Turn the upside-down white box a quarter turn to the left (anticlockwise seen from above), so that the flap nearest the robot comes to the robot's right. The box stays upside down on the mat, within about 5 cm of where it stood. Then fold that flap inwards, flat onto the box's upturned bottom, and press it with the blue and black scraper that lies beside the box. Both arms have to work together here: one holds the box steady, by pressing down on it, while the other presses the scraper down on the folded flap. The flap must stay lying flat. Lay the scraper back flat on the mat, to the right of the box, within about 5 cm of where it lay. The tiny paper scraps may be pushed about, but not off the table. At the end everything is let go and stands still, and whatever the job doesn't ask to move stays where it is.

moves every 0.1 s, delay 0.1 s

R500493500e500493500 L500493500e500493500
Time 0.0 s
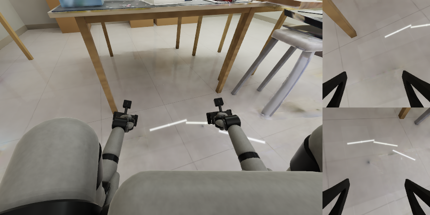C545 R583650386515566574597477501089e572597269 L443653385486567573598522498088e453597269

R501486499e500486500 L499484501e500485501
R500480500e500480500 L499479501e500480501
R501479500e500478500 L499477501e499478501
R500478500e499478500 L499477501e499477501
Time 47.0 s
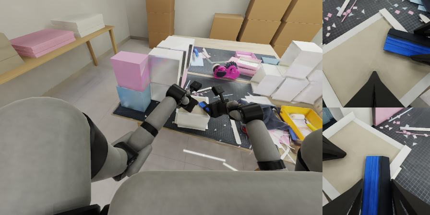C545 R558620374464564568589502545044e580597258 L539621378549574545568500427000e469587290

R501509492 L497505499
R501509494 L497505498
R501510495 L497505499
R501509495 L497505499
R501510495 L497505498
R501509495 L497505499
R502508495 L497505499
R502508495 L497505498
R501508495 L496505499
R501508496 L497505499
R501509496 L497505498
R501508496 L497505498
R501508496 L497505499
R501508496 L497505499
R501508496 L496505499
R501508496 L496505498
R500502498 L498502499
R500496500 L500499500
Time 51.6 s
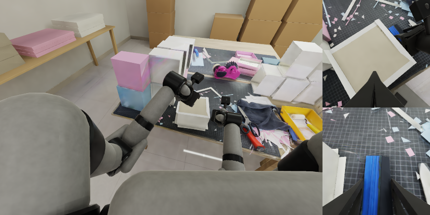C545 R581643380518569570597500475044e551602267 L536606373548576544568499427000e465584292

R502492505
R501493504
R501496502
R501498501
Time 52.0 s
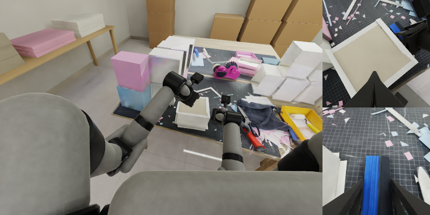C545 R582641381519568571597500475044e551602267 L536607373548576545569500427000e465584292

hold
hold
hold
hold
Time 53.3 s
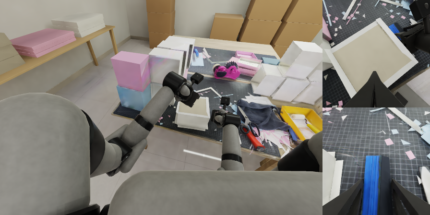C545 R582644382519567572597500474045e551602268 L536607373548576544569500427000e464584292

R499499499499500501507
R498493499499500501505
R498488499
R501468500
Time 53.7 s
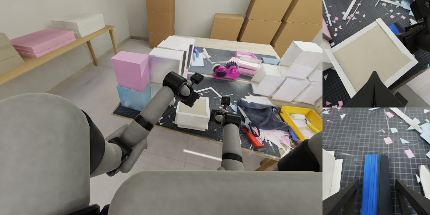C545 R582644381519568570597500474058e551601268 L536607373548576544569500427000e464584292

R503452499
R508441501
R511441500
R506466500
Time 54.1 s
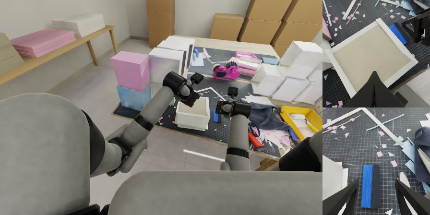C545 R586625380520569570596499473058e553601270 L536607373548576544569500427000e464584292

R503488500
R495503499
R495505499
R495503500
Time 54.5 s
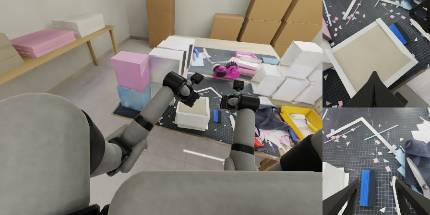C545 R588618381521567571596499473058e555600272 L536607373548576544569500427000e464584292

R495503499
R497503499
R498501500
hold
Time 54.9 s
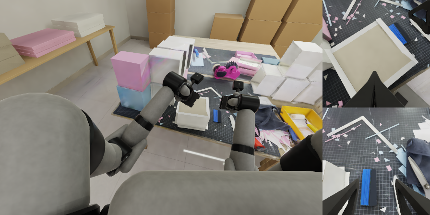C545 R588619380520568571596500473058e555600271 L536607373548576544569500427000e464584292

hold
hold
hold
hold
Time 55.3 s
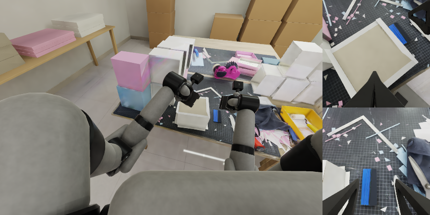C545 R588619380520568571596500473058e555600271 L536607373548576544569500427000e464584292

hold
hold
hold
hold
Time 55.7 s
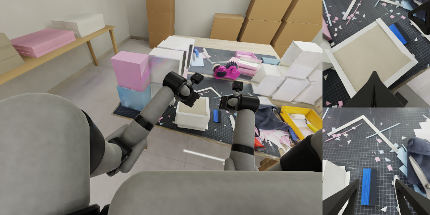C545 R587619380519568571596500474058e555600271 L536607373548576544569500427000e464584292

hold
hold
hold
hold
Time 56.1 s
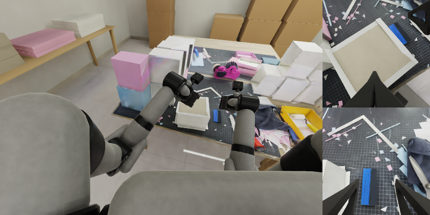C545 R587619380519568571596500474058e555600271 L536607373548576544569500427000e464584292

done
